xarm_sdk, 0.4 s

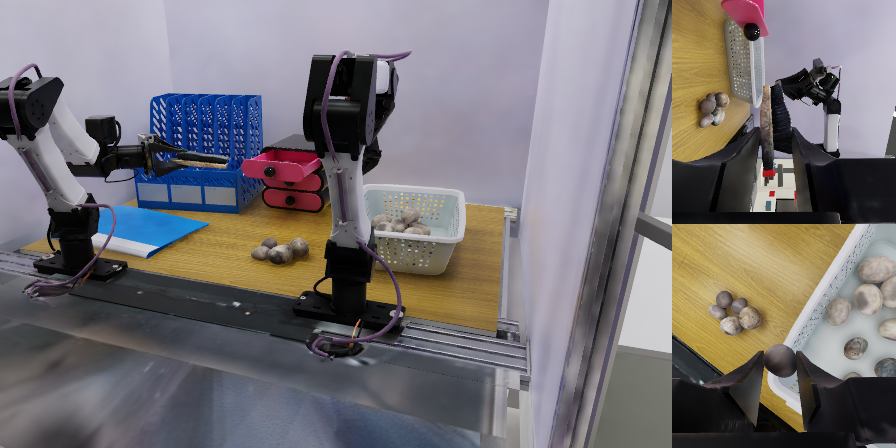R 258 -223 198, 43 49 -75, 56 -80 -20, 32. L 245 189 205, 58 -82 -2, 1 -1 100, 32. Camera -763 -522 493, 89 28 -36, 31 -95 0
right.set_servo_cartesian([258.3, -223.3, 198.4, -164.9, -38.6, 25.4])
right.set_gripper_position(326)
left.set_servo_cartesian([245.5, 189.0, 205.3, 91.0, 0.3, 35.1])
left.set_gripper_position(318)

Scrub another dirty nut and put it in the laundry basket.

right.set_servo_cartesian([269.0, -307.5, 119.9, -178.9, -25.5, 14.2])
right.set_gripper_position(0)
left.set_servo_cartesian([245.4, 189.0, 204.7, 91.1, 0.6, 35.1])
left.set_gripper_position(0)
